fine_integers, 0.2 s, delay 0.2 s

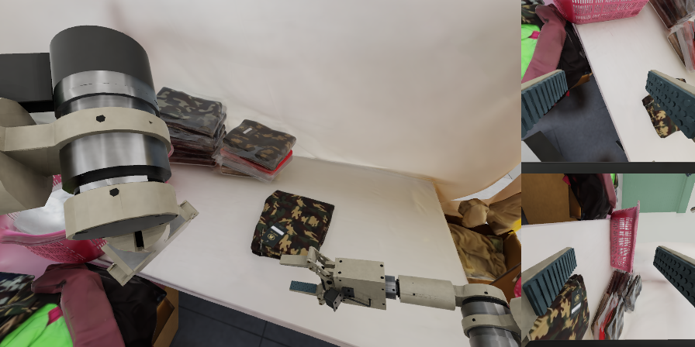R 692 -52 161, 32 90 -29, 9 28 96, 76. L 680 173 279, 54 30 -78, 72 -64 26, 76. Base. Camera 408 1 627, 80 0 -60, 0 -100 0
69248,-5247,16146,3972,23393,17269,7560,68024,17279,27895,-26277,-13200,-10241,7560,0,0,0

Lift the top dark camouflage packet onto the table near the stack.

69252,-5243,16149,3956,23394,17258,7560,68013,17281,27891,-26292,-13174,-10219,7560,2004,614,-107
